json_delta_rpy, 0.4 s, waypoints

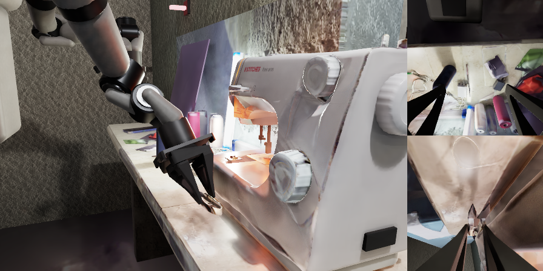R 377 -301 54, 29 -47 -83, 95 21 21, 22. L 312 190 184, 1 -1 -100, -4 100 -1, 89. Camera 225 -769 256, 30 93 -20, 95 -31 0

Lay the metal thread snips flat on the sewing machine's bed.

{"right": {"position": {"x": -32.7, "y": -45.0, "z": 46.5}, "rotation": {"roll": -0.7, "pitch": 0.0, "yaw": -1.2}, "grip": 0.00}}
